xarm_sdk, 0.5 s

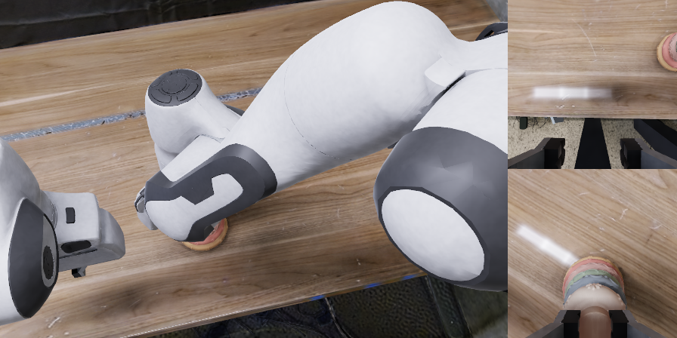R 471 49 110, 0 0 -100, 53 -85 0, 20. L 342 253 209, -1 0 -100, 0 -100 0, 41. Camera 18 57 888, 53 -13 -84, -24 -97 0
right.set_servo_cartesian([470.9, 48.7, 110.4, 179.9, -0.1, 31.9])
right.set_gripper_position(222)
left.set_servo_cartesian([342.2, 252.5, 209.4, 179.9, 0.4, 0.0])
left.set_gripper_position(450)

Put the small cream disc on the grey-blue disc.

right.set_servo_cartesian([471.1, 48.3, 111.3, 179.8, 0.4, 31.9])
right.set_gripper_position(449)
left.set_servo_cartesian([342.1, 252.5, 209.4, 179.9, 0.5, 0.0])
left.set_gripper_position(454)
